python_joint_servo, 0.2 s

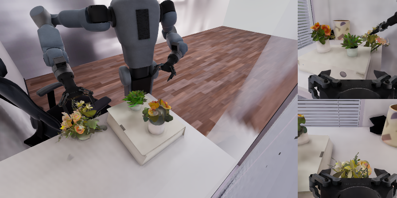R joints -141 38 88 128 64 -17 -8, 365 -403 143, 80 18 -57, 23 -97 1, 103. L joints 111 -62 -38 -142 -12 13 40, 253 31 143, 52 -80 -32, -84 -54 0, 103. Camera 903 -339 592, -71 33 -63, 42 91 0
right.servo_j([-2.462, 0.656, 1.536, 2.239, 1.125, -0.296, -0.132])
right.gripper.move(0.103)
left.servo_j([1.930, -1.076, -0.657, -2.474, -0.203, 0.227, 0.701])
left.gripper.move(0.103)

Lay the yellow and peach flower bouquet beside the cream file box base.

right.servo_j([-2.474, 0.677, 1.555, 2.248, 1.124, -0.305, -0.152])
